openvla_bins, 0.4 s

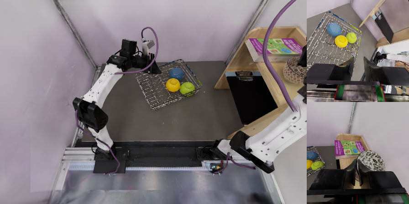R 491 -174 410, 38 -74 55, 87 9 -48, 8. L 27 -172 714, 87 -7 49, 48 33 -81, 31. Camera 854, -4 -49 -87

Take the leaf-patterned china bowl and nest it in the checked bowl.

132 135 140 117 124 131 0 128 128 128 128 128 128 90
